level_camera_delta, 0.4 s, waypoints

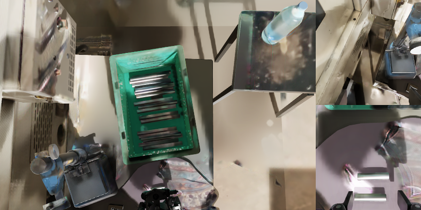R -12 986 -219, -3 98 20, 99 -1 16, 68. L -369 593 -355, -16 88 45, 94 0 34, 88. Camera 1020, -2 99 11, 100 2 0

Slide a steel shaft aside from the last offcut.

R496379594511500503501
